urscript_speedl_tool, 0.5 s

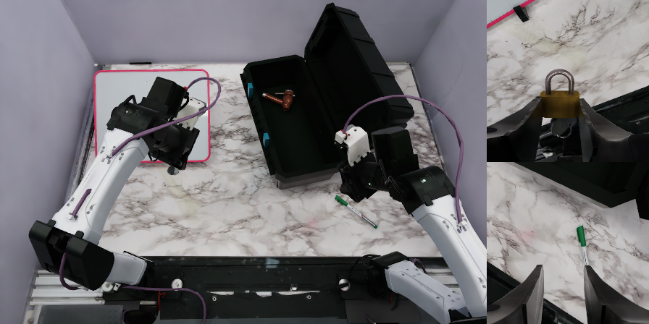R 256 771 368, -35 78 51, 79 -4 61, 37. L -162 737 414, 17 92 35, 90 0 -44, 35. Camera 956, 0 88 48, 100 0 0

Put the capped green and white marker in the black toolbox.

speedl(in_tool([-0.104, 0.042, 0.050, 0.07, -0.04, -0.09]), a=5) # right
rq_move(155) # right
speedl(in_tool([0.000, 0.000, 0.000, 0.00, 0.00, 0.00]), a=5) # left
rq_move(255) # left
